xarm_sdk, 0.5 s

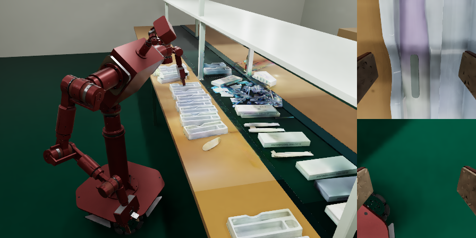R 381 -401 -287, 22 2 -98, -1 -100 -2, 74. L 141 791 50, 16 11 -98, 59 -81 1, 69. Base. Head 52 65. Camera 999 -1188 854, -37 80 -47, 91 41 0
right.set_servo_cartesian([380.6, -401.2, -286.9, -179.0, -12.5, -0.6])
right.set_gripper_position(848)
left.set_servo_cartesian([140.9, 790.9, 50.5, 179.6, -11.3, 36.0])
left.set_gripper_position(793)
base.move(0.0, 0.0, 0.0)
head.move(52.3, 65.1)

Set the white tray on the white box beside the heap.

right.set_servo_cartesian([380.5, -401.3, -286.9, -179.0, -12.4, -0.7])
left.set_servo_cartesian([139.4, 791.9, 38.3, 179.5, -11.1, 36.2])
left.set_gripper_position(805)
head.move(52.4, 65.2)
